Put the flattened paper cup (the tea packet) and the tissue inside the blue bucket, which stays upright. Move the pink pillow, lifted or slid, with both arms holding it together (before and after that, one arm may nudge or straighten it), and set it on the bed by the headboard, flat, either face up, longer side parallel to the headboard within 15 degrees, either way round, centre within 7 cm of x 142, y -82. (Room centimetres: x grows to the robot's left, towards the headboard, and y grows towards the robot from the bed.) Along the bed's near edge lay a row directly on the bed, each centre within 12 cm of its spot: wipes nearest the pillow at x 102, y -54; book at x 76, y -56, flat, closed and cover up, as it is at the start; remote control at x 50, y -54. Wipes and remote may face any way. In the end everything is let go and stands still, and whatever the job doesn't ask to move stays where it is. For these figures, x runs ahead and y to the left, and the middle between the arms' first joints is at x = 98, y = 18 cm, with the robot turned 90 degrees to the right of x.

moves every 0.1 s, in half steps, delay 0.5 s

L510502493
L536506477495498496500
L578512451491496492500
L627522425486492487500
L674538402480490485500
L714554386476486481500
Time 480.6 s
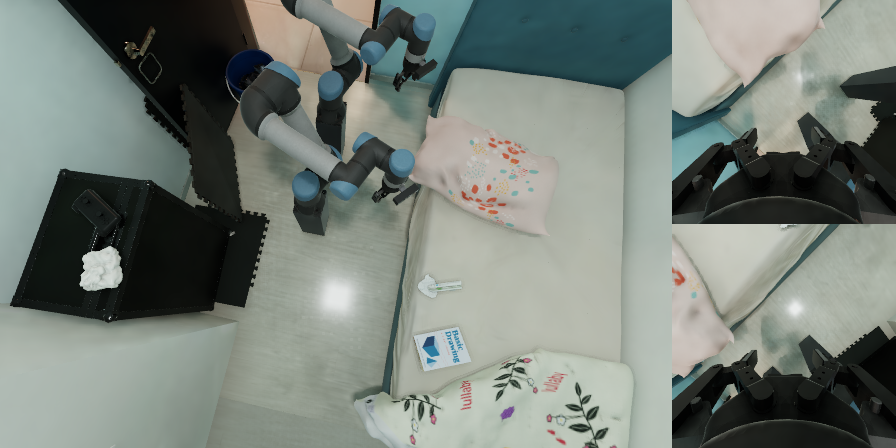C577 R549784347500600501418501442085 L574785470500600499421500439085

L676548409480490485500
L692564407478488481500
L702578409478488480500
L719596409475488478500
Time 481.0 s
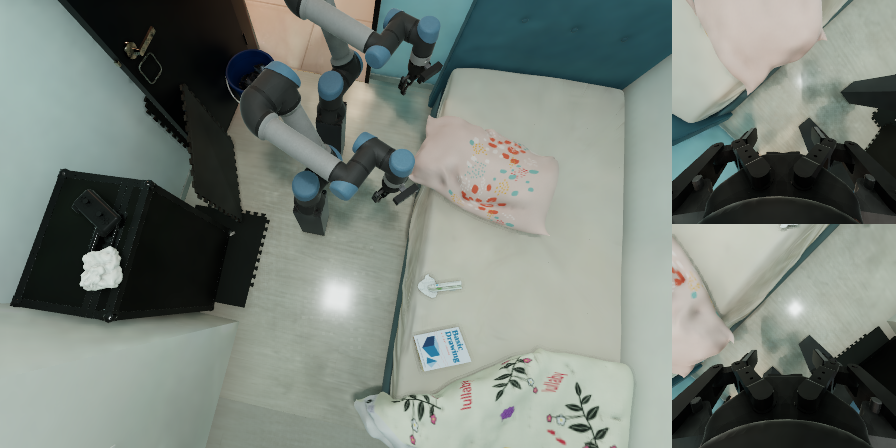C577 R549784347500600501418501442085 L584786464504600495422500437085

L675580430479490482500
L669588439479490482500
L653590449483490484500
L639588458485492485500
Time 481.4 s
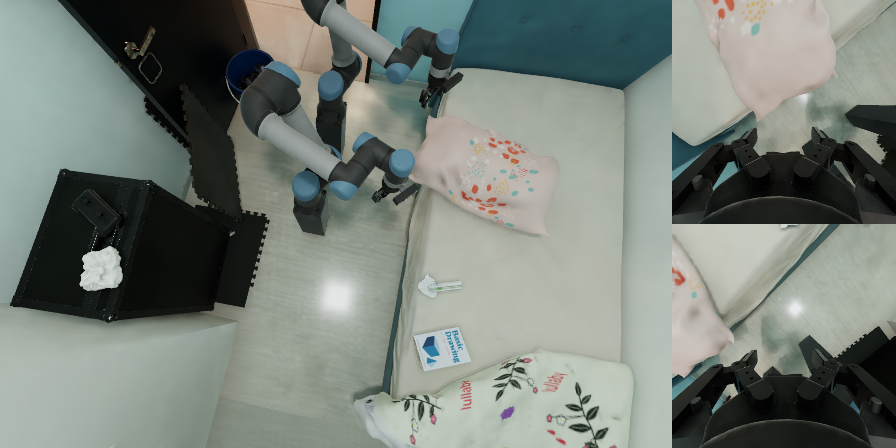C577 R549784347500600501418501442085 L608793452512598486425500434085

L612574468488494488500
L576552481491496492500
L544534489493496495500
L523520497
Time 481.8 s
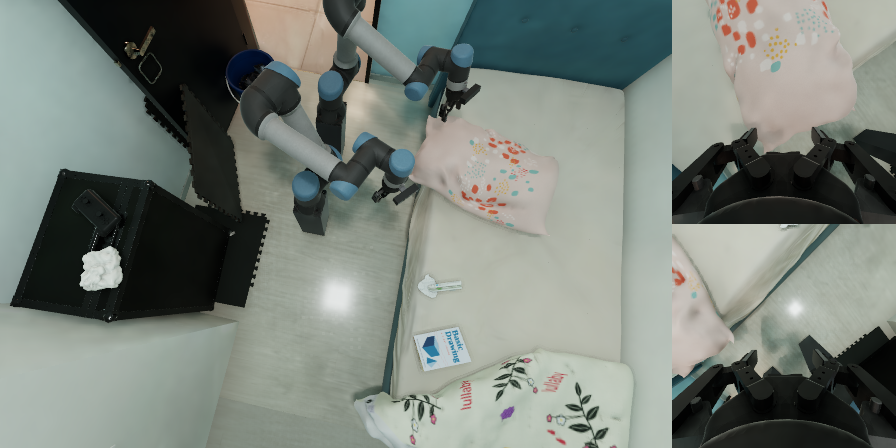C577 R549784347500600501418501442085 L630803442521595478428500431085

L511512500
L504508500
L502506501
L499504502
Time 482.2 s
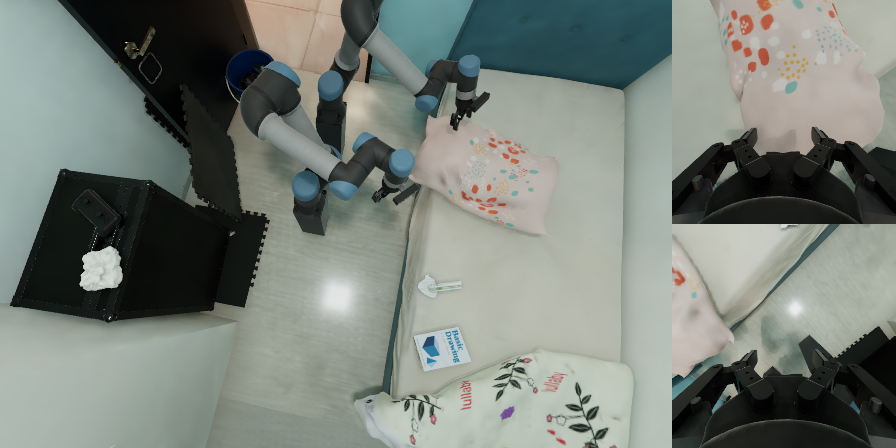C577 R549784347500600501418501442085 L643811439526593474430500429085

hold
R504502500500498500500
R520508500500492496500
R542516499500484491500
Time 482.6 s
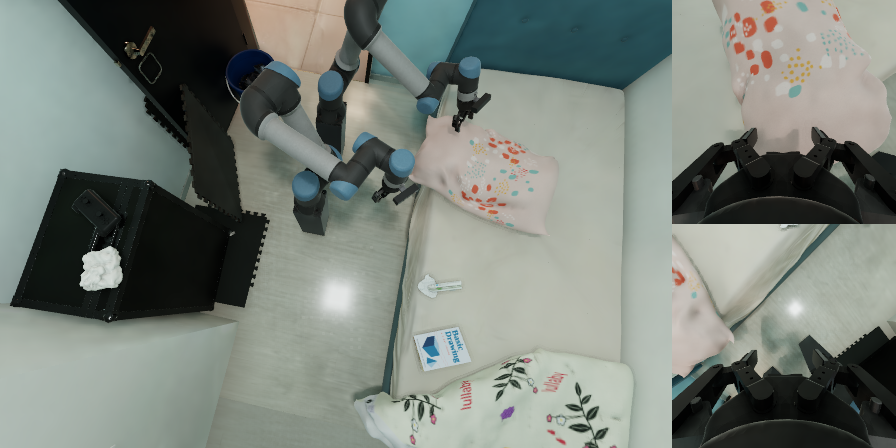C577 R549784347500600501418501442085 L644812438527593474430500428085

R568526499499474487500
R595538502498464479500
R619548508498452475500
R641558518496442470500
R655566529496434465500
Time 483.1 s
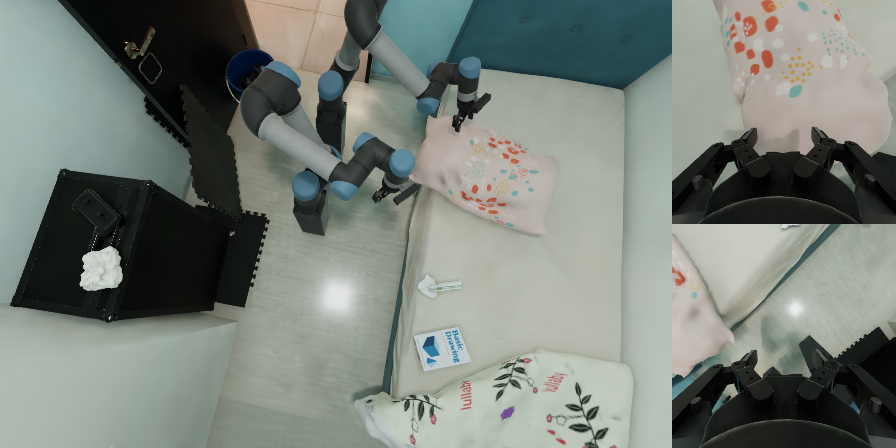C577 R551784347501600501419502441085 L645812439527593474430500428085

R665572542493426462500
R670578555492422459500
R668580570489418456500
R662580584487416455500
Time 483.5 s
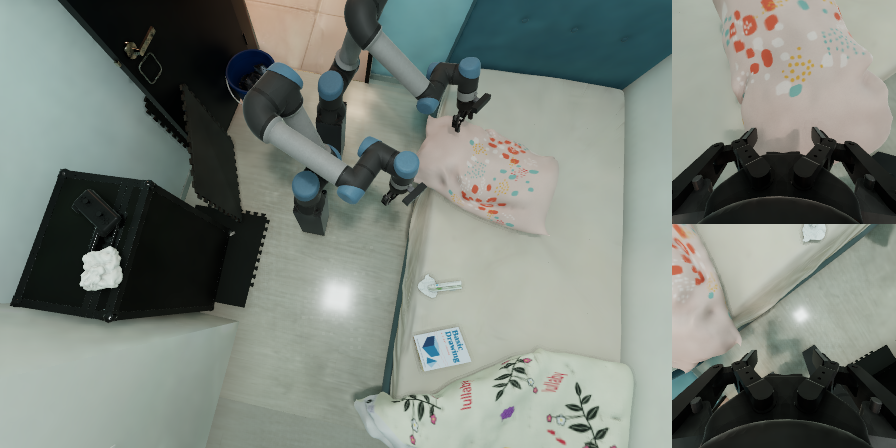C577 R563788347510599501430508429085 L644812439527593474430500428085

R652580597485414454500
R636576608485416454500
R620574614485418454500
R602568617484424456500
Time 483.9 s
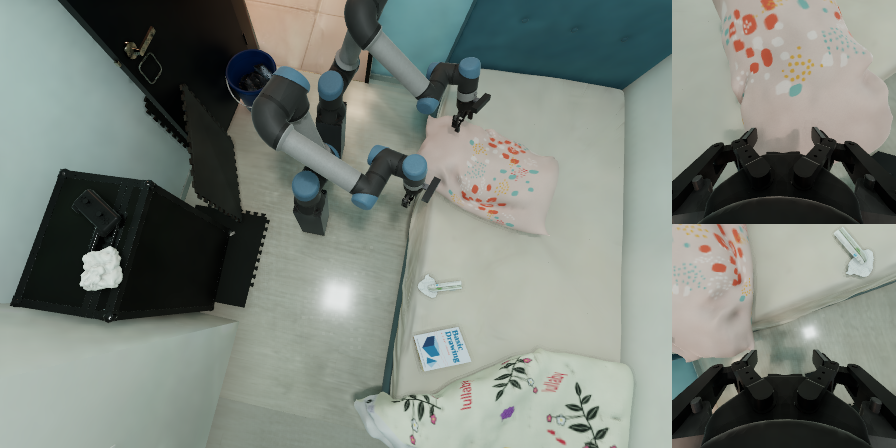C577 R583796352526597503457515411085 L644812439527593474430500428085

R583562615484430458500
R566554608486436463500
R549546598486446468500
R534538581490456474500
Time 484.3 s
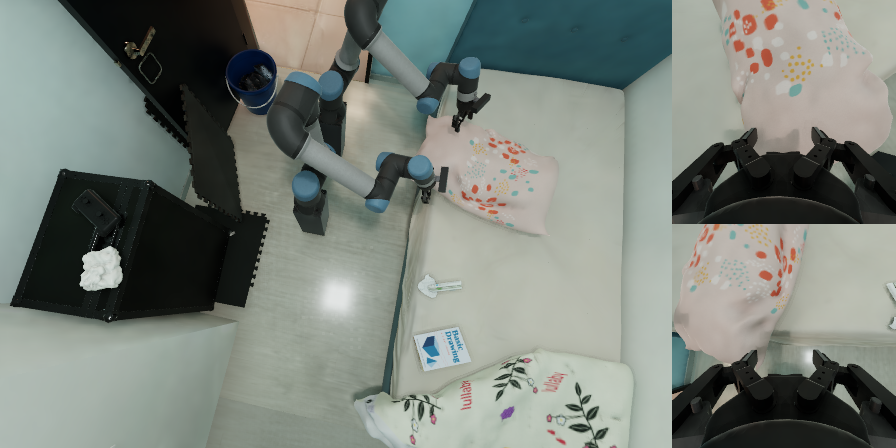C577 R601805363542590510493514401085 L644812439527593474430500428085

R521530562491468481500
R513520541494480489500
R505514524496488494500
R501510513499494497500
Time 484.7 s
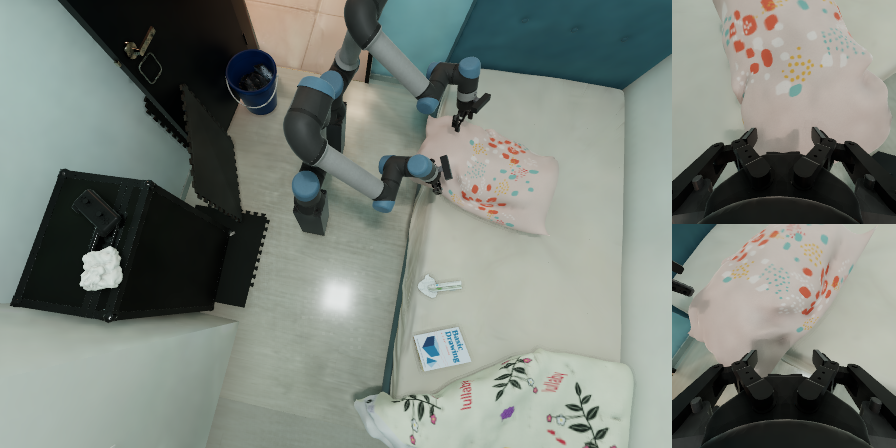C577 R612812375553583518523506403085 L644812439527593474430500428085

R499508508
R498508505
R496508505
R496506505
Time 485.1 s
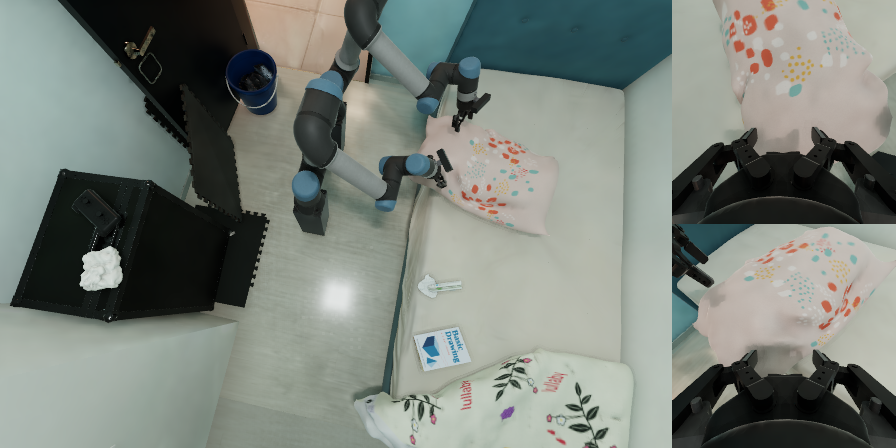C577 R615814382557579522535500406085 L644812439527593474430500428085

R497504503
hold
hold
hold
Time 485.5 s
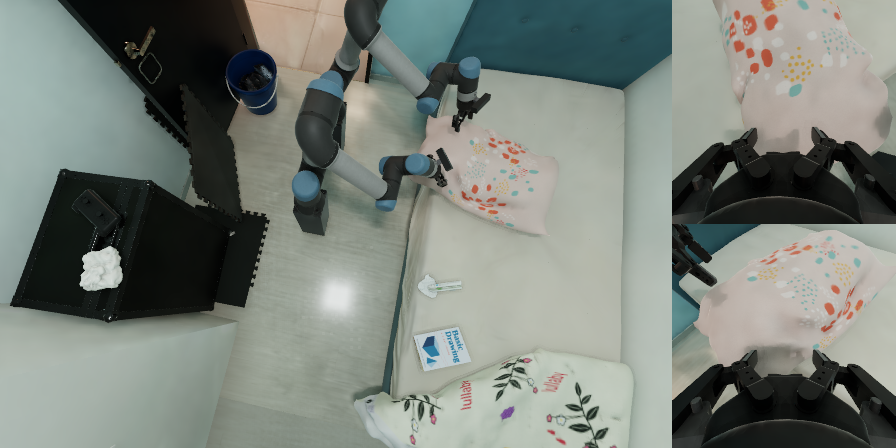C577 R615815383557579522536500407085 L644812439527593474430500428085

hold
R509508504 L507510499
R516514507 L512518497
R526522511 L519526497
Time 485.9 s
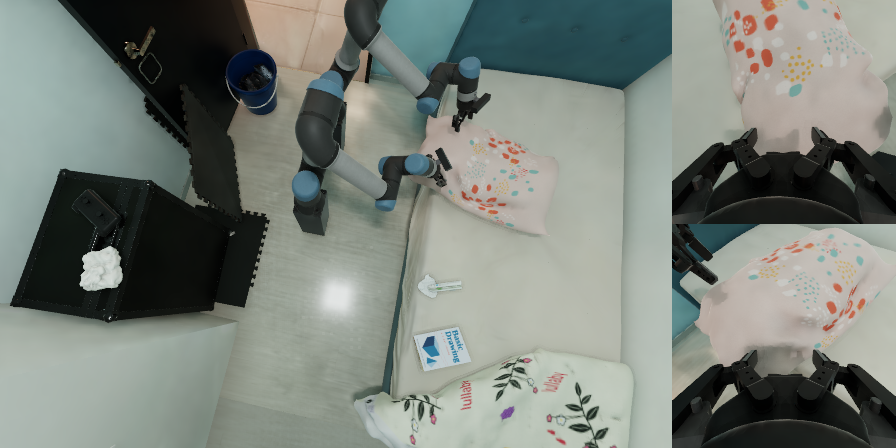C577 R615816383557579523537500407085 L644812439527593474430500428085

R531524514 L521534496502502501500
R534524513 L523536497
R534524513 L521540496
R535526511 L521542496
R536528512 L519544495
R536530512 L519546495
R536530512 L519548495
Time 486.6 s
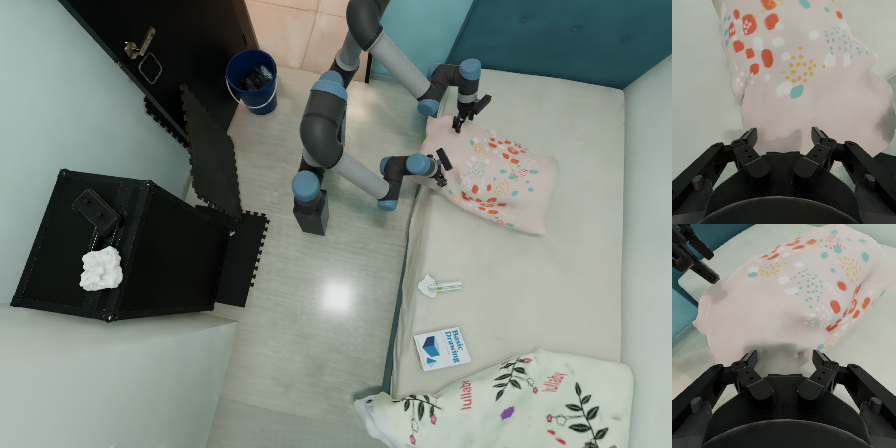C577 R617819385557579523537501407085 L646815438527593474430500429085

R536532512 L520548494
R536532512 L520548494
R533528510 L518546495
R531528509 L516544494
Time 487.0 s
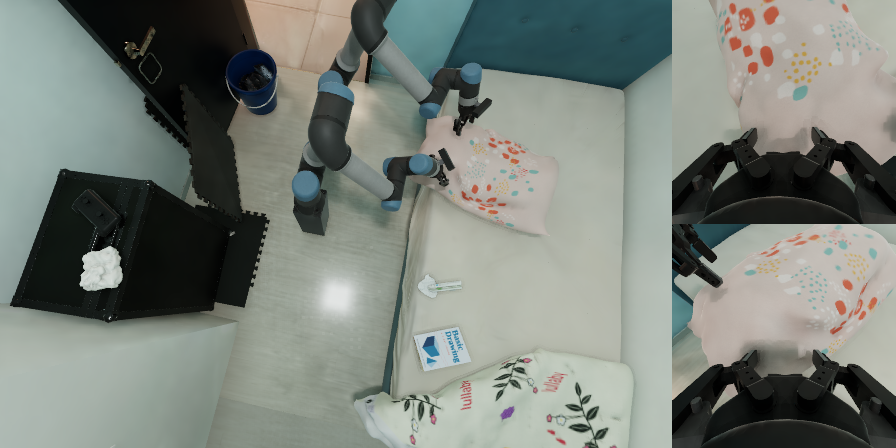C577 R620822386557579523537501407085 L648819437527593474430500429085

R529526508 L514544493
R527526508 L511542494
R525524507 L511538494
R524522506 L510536493
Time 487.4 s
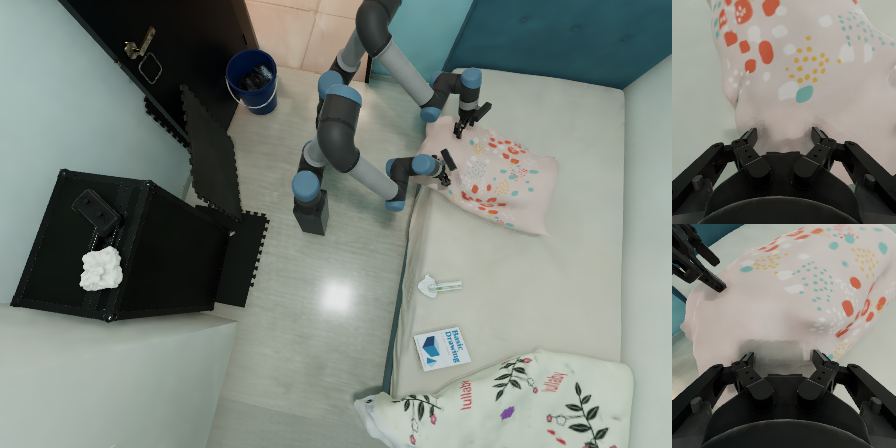C577 R624827388557579523537501407085 L650824436527593474430500429085

R522520505 L510534493
R520514504 L507528494
R514508502500502500460 L504522495500500500460
R511504500500502500460 L503516497500500500460
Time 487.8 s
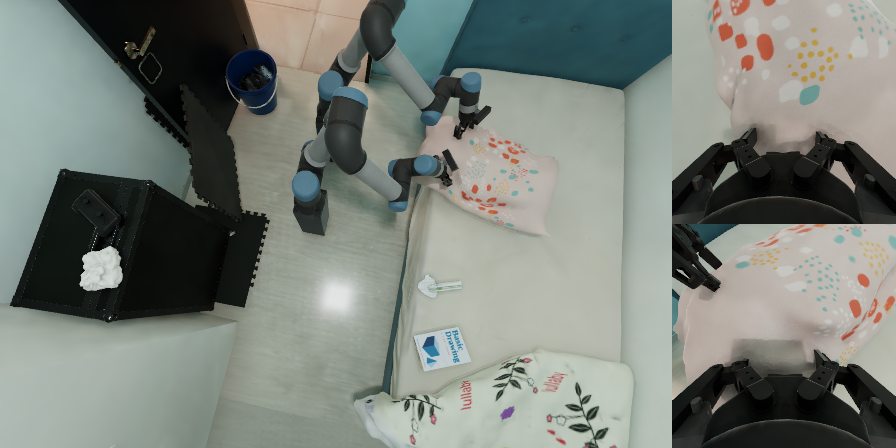C577 R627830389557579523537501407085 L652828435527593474430500429085

R509500500500502500460 L501512498500500500460
R507500499 L501510498
R505498498498502499460 L500510500499500502460
R505498498498500499460 L498508499499500502460
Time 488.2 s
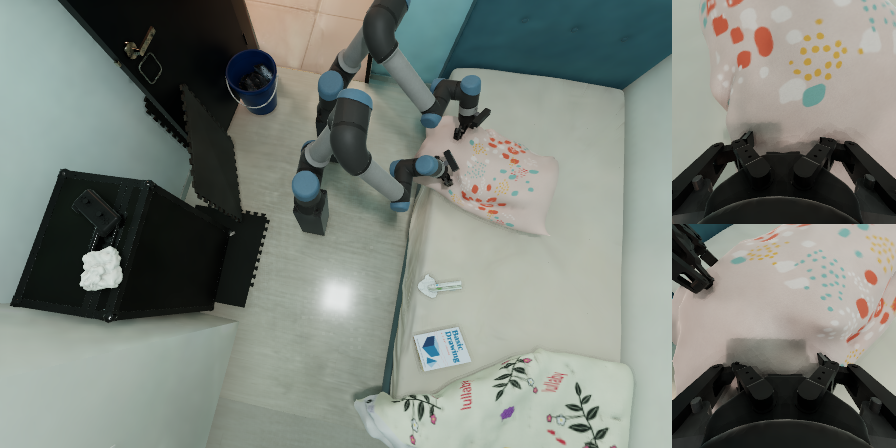C577 R629833390557579523537501407085 L653831435527593474430500429085

R503500499500500500460 L498506499499500502460
R501502498500500500460 L499504502500500500460
R501502498500500500462 L499502502500500500460
R498504499500500500475 L499500502500500500469
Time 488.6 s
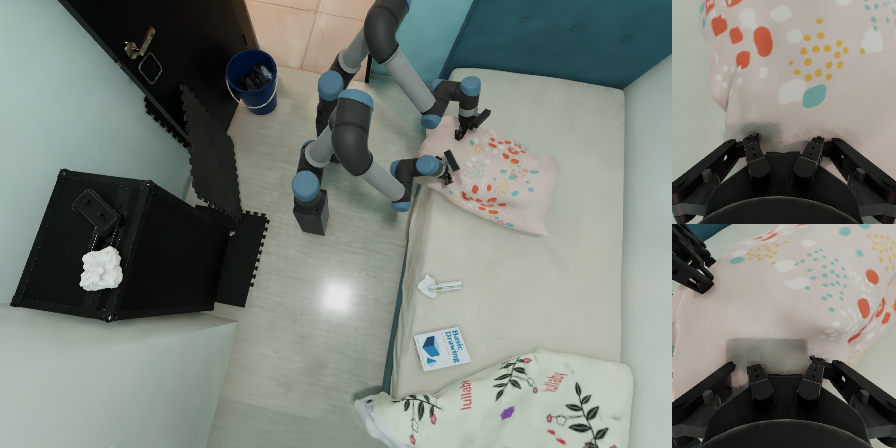C577 R630833390557579522536500407045 L653832434527593474430501429048

R498504499500500500485 L499500502500500500482
R498506499499500502492 L499498502500500500482
R498504499499500502492 L499498502500500500482
R496504498499500502492
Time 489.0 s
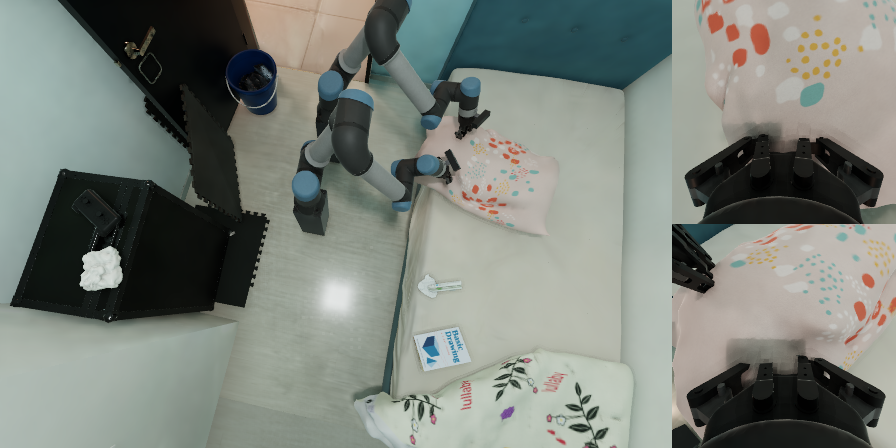C577 R630832390558579522536500407016 L653833434527593474430500429017

R498502499
hold
hold
hold
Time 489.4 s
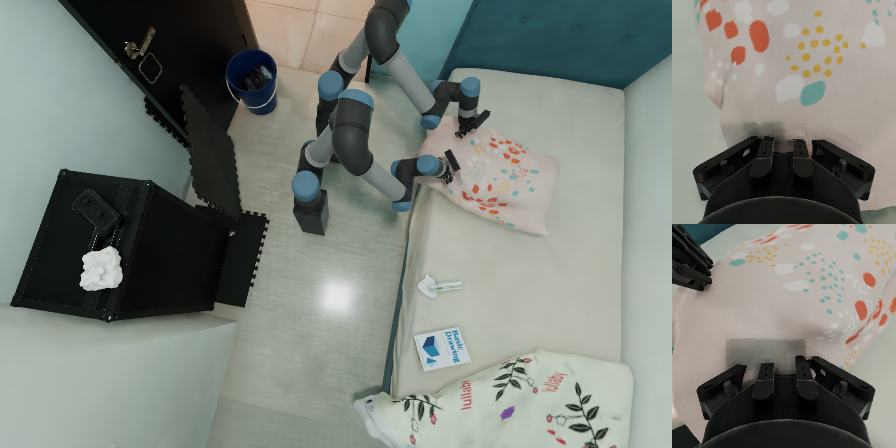C577 R630833390558579522536500407008 L653833434527593474430500429017

R498488499 L500486500
R500476500 L500474500
R500474500 L501472498
R500464500 L503464499
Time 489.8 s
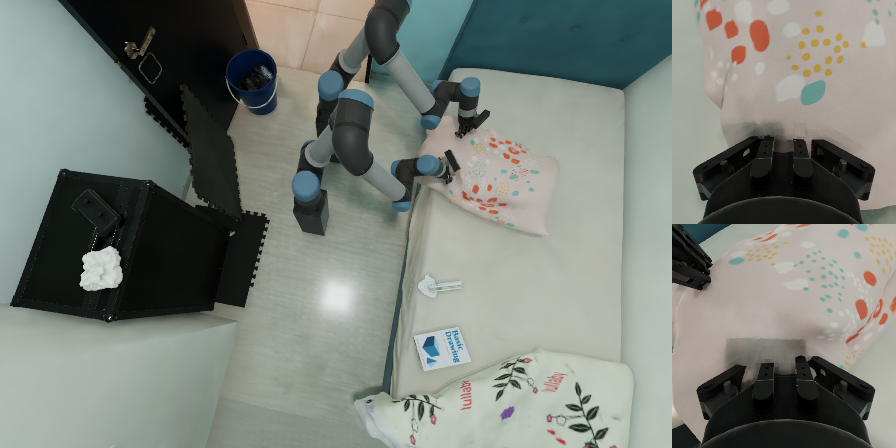C577 R630833390557579522536500407008 L653833434527593474430500429017

R500456500 L503458497
R503462499 L505462498
R503468499 L505468498
R503476499 L505478498
R504480500 L505484498
R504484500 L505488498
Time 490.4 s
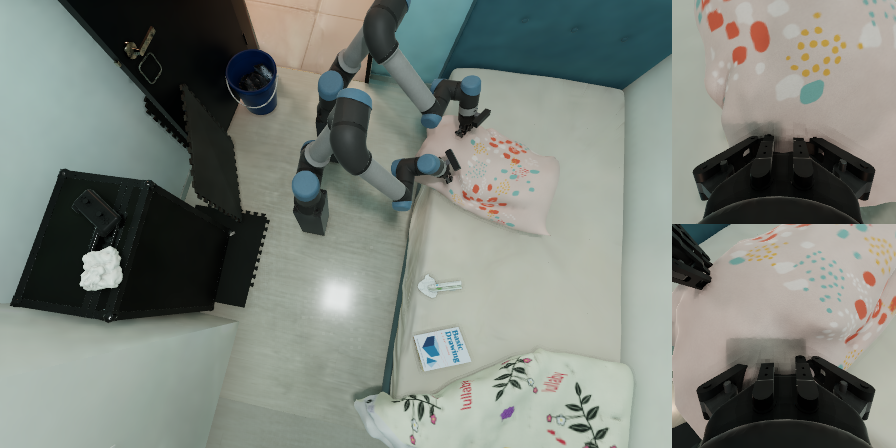C577 R630831390556580522536500407008 L653830435526593474430500429017

R504486500 L505490498
R503488499 L503492497
R503490499 L503496497
R502494501
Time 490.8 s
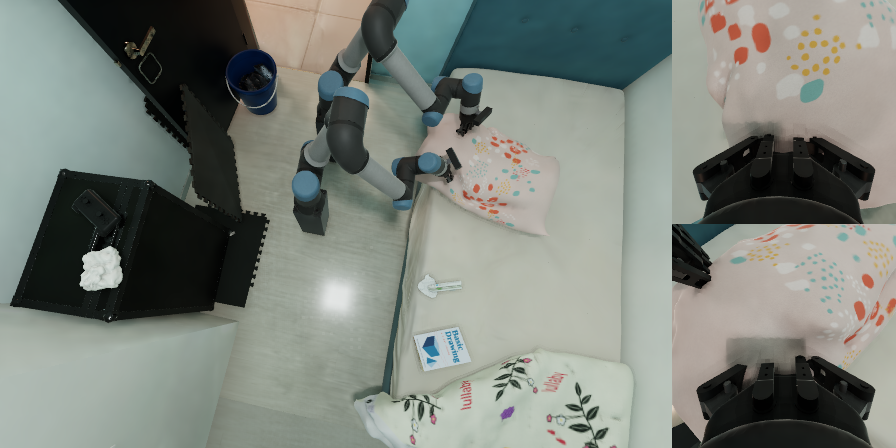C577 R629829390556580522536500407008 L653828435526593474430500429017

hold
hold
hold
hold
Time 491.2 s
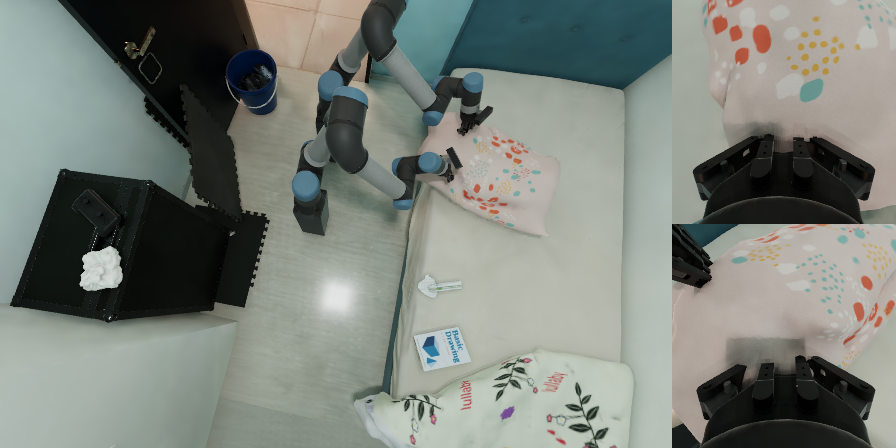C577 R630827390557579522536500407008 L653826434527593474430500429017

L498504499
L498504499
L497504501
L497504501
R508502508 L505504509
R516502518 L512504518
R524502526502498501492 L518504528502498501490
R530502531 L524502535
R530504531 L526502535
R532504532500496500492 L527502538501496503490
R532504532 L529502539
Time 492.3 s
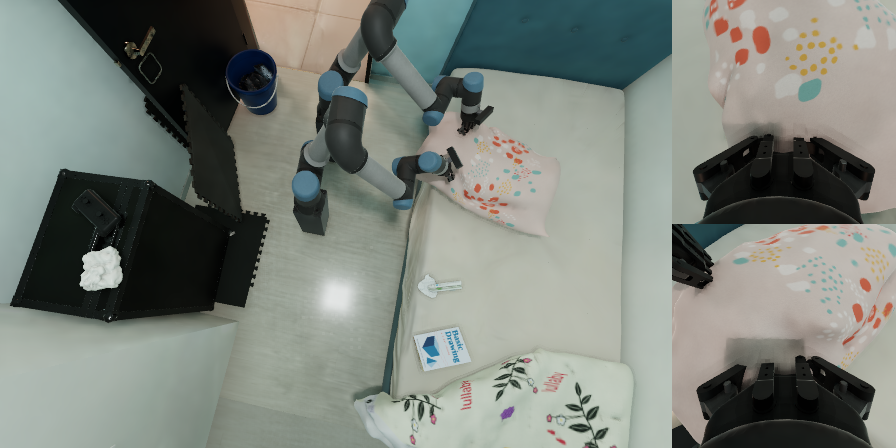C577 R631826390557579522536500407008 L654826434527593473430500429017

R532504532 L530502542499496502490
R533504534499496502492 L530502542
R533504534 L530502542500496500490
R533506534 L530500542
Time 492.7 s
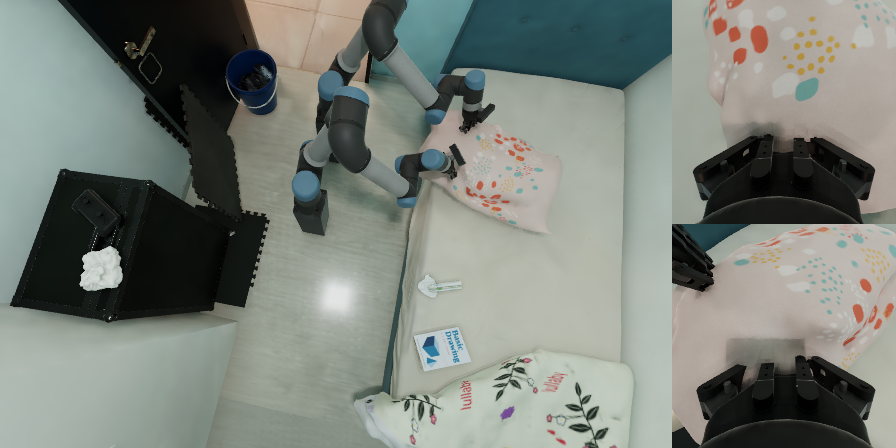C577 R634826394557579523537500407008 L656826438527593474430500428017

R535506535499496502492 L530500542500496500490
R534506532 L530500542
R534506532 L530500542500496500490
R534506532500496500492 L531502540
